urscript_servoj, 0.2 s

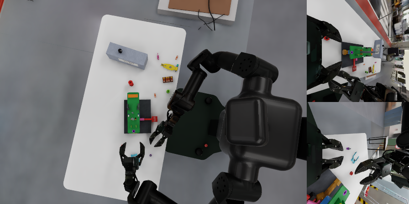R joints -29 -26 73 -110 -28 33 -4, 330 193 52, 34 80 -50, 93 -35 8, 24. L joints -16 52 -20 -100 17 23 -64, 452 197 108, 18 -74 -65, -97 -24 1, 80. Camera 368 57 1193, 2 -11 -99, -98 -22 1
servoj([-0.5107, -0.4464, 1.2683, -1.9206, -0.4825, 0.5793, -0.0727]) # right
rq_move(191) # right
servoj([-0.2880, 0.9086, -0.3456, -1.7526, 0.2898, 0.3946, -1.1168]) # left
rq_move(40) # left

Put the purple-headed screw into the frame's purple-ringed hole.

servoj([-0.5129, -0.3977, 1.2670, -1.8792, -0.4970, 0.5848, -0.0602]) # right
rq_move(194) # right
servoj([-0.2870, 0.9099, -0.3452, -1.7539, 0.2901, 0.3946, -1.1171]) # left
rq_move(38) # left
